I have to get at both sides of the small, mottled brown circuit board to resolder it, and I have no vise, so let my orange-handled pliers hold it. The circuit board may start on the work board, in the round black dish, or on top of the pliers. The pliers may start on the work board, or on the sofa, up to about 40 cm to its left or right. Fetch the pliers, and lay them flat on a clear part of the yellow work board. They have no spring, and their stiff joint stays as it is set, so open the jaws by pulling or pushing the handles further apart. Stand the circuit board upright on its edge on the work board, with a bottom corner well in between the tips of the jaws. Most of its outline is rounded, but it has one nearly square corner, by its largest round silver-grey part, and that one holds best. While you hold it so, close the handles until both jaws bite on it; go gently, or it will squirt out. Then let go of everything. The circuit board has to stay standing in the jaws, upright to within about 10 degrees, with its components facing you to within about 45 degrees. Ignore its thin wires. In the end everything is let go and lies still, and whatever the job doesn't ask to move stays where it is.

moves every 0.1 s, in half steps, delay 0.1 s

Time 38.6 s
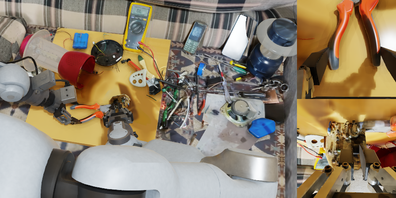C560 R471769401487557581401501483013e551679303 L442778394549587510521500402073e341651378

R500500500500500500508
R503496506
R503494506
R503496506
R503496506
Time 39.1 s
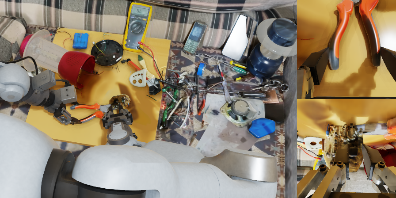C560 R471769400486558581402501483021e551679303 L442778394549587510521500402073e341651378

R503494493 L500500498500500500519
R505492481 L500500498500500500520
R508488472 L500500500500500500515
R507486468 L498500502500500500505
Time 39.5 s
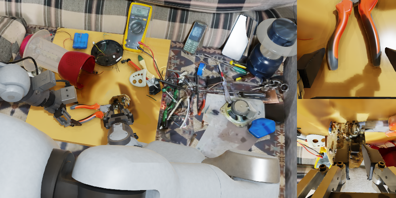C560 R473767398487557581401501483021e553676301 L443778394549587510521499402091e341651378

R520468472 L498478502
R528452475 L498456502
R535444480 L492440501502500500505
R534440482 L486438498502500500505
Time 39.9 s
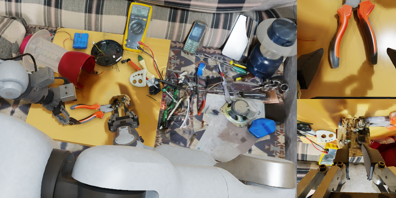C560 R479758393487558581401502483021e558670297 L441770394549587510521500402094e338647377

R518464489 L483452497
R503486495 L489468498e473486486
R496500499 L489480498e480494489
L491484497
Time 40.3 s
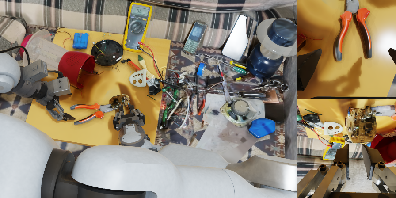C560 R481755392487557581401501483021e561667294 L439764393549587510521500402096e334643375

L491486497
L492486499
L490486500
L492488499
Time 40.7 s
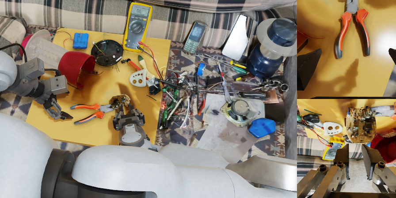C560 R480755392487557581401501483021e561667294 L438761393549587510521500402096e332642374

L494494499
hold
L496502501
L496502501
